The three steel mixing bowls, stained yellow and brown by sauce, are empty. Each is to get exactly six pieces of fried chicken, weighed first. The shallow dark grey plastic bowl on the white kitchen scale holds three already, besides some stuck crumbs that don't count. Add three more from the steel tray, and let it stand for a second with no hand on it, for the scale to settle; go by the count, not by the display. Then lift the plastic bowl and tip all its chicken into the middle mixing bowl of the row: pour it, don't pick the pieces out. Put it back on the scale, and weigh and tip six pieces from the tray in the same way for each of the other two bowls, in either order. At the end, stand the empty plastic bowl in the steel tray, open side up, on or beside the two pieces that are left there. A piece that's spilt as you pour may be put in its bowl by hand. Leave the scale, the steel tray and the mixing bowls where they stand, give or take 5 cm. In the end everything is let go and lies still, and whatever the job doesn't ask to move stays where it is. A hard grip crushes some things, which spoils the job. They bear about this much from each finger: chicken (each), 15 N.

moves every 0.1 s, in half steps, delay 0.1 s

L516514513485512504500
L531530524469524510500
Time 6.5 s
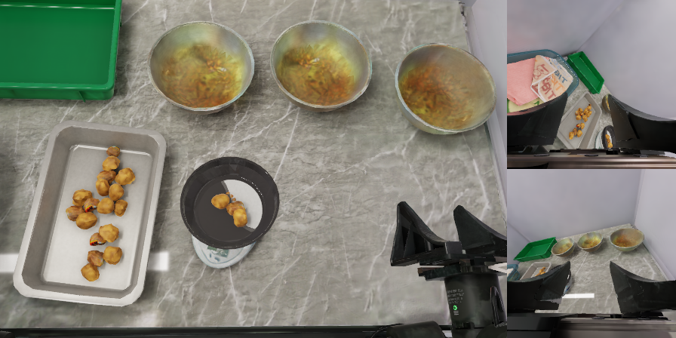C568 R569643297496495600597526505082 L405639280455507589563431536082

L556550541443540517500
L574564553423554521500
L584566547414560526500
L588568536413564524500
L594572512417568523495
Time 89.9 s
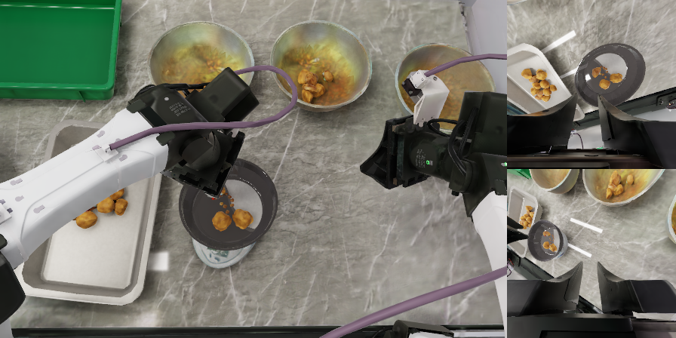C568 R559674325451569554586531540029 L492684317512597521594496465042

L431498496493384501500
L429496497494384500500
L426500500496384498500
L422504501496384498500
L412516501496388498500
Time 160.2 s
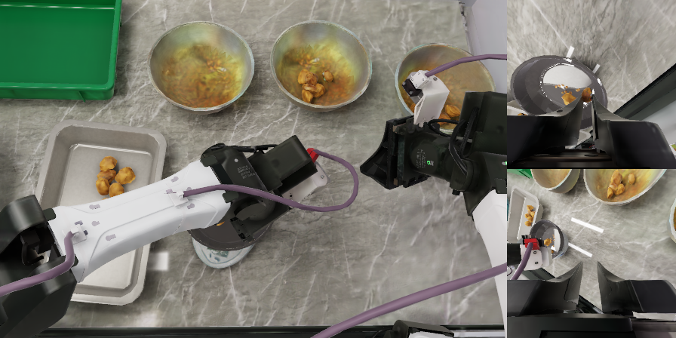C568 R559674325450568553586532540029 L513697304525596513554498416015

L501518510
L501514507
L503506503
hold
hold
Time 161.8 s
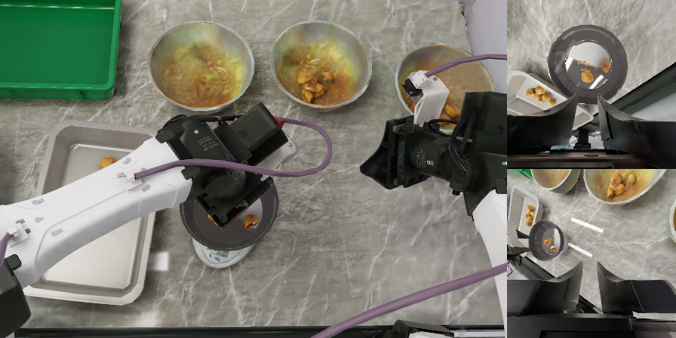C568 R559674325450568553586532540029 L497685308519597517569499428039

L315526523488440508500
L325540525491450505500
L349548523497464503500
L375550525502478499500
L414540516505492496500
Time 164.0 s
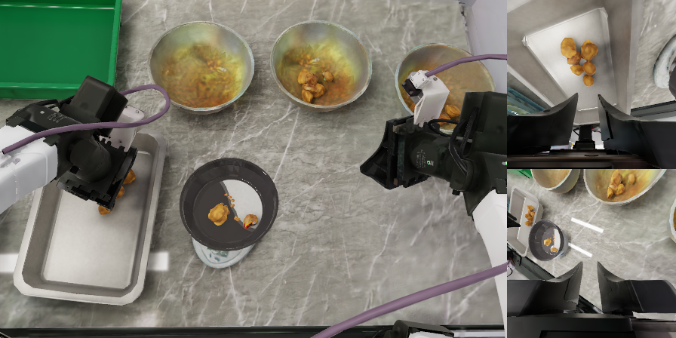C568 R559674325450568553586532540029 L451699314507599514593499463039

L503552513503486500500
L502554512501490502500
L501552510500492503500
L501544510501494502500
L501536510501494502500
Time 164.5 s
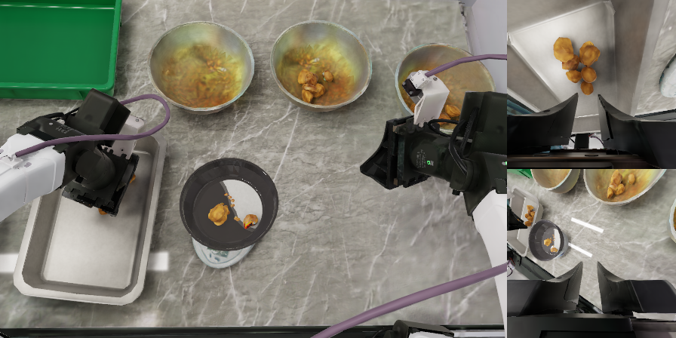C568 R559674325450568553586532540029 L452707313507599514594498466039

L499532508501494502500
L499528508500494503500
L498528507500494503500
L498526507500494503500
L497524505498494504500
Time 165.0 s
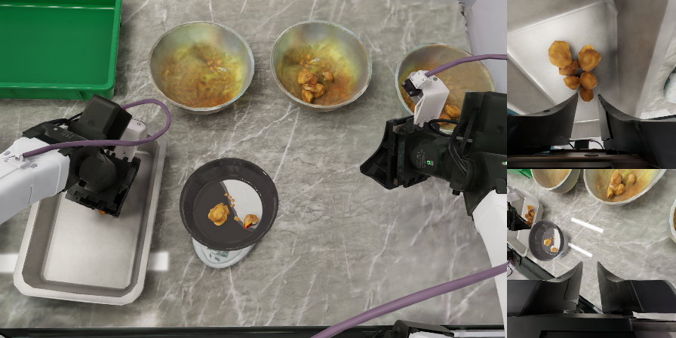C568 R559674325450568553586532540029 L452710314507599515594498466039

L497522503498494504500
L497520503498494504495
L497516503498494504495
L497516503498494504495
L497514503498494504495
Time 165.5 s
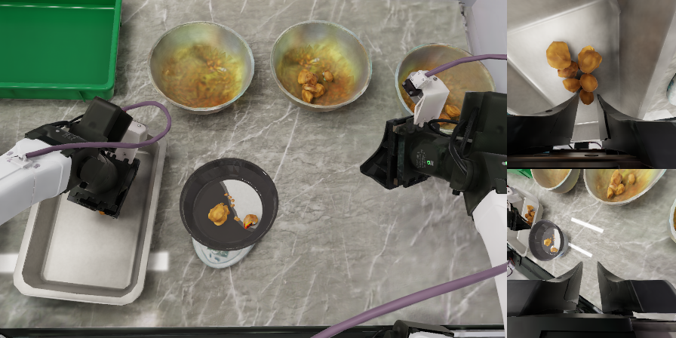C568 R559674325450568553586532540029 L452711314507599515594499466035

L497514503498494504495
L497514503498494504495
L497514503498494501495
L500514503498496501495
L500514500498498501495
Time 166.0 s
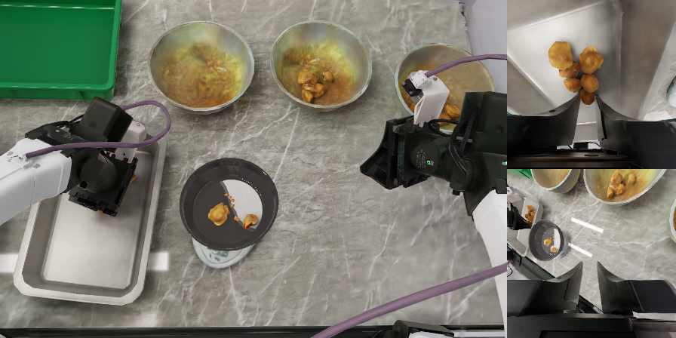C568 R559674325450568553586532540029 L451711314506599515595499468027

L500514500498498501495
L500514500498498501495
L500514500497500503495
L499514498497500503495
L499514498497500503495
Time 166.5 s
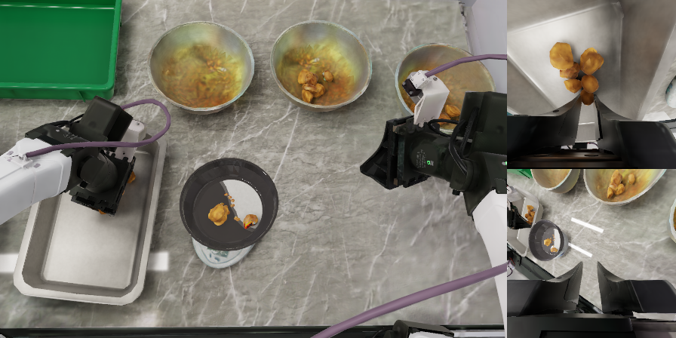C568 R559674325450568553586532540029 L452711314506599515595499469022

L499514498497500503495
L499514498497500503495
L499514498497500503495
L496500493494500502508
L494488487491500505500
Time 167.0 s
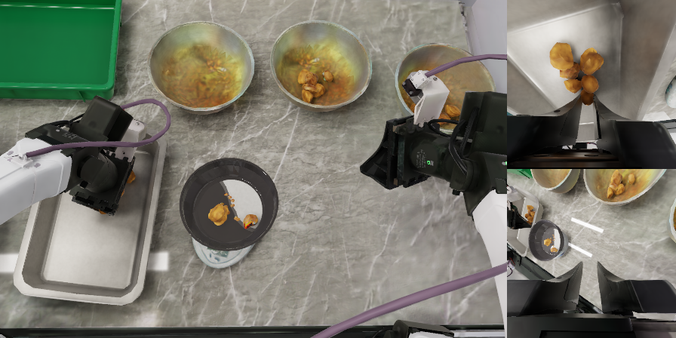C568 R559674325450568553586532540029 L452711314506599516595499469020

L493466485491500505500
L493446485491500505500
L499426498498500501500
L506412516506500498500
L506424516509500498500
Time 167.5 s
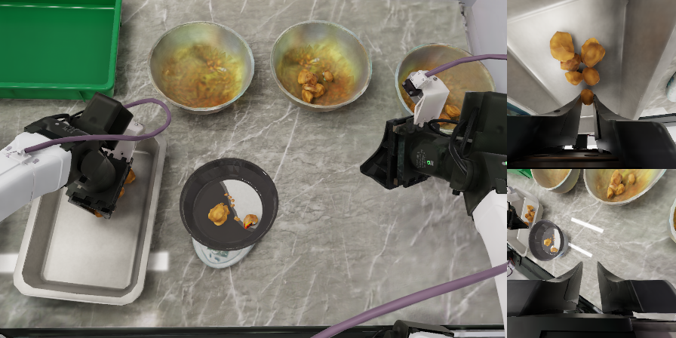C568 R559674325450568553586532540029 L451707313503599510595500469020

L503440510507500496500
L501460502
L500468500
L501468504506502498500
L502468506506502498500
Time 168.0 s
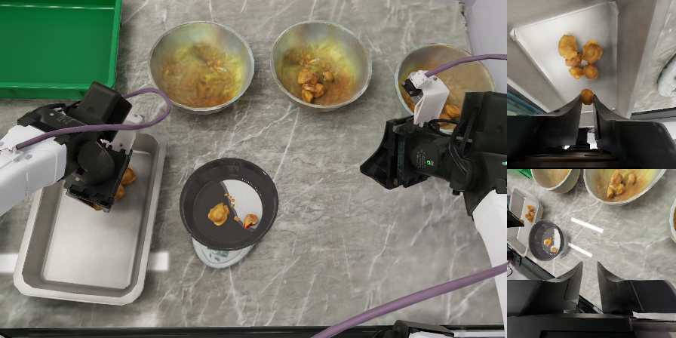C568 R559674325450568553586532540029 L451703313504599511595500469020

L504470507507500496500
L504476507506500498500
L501488504
hold
L500504500
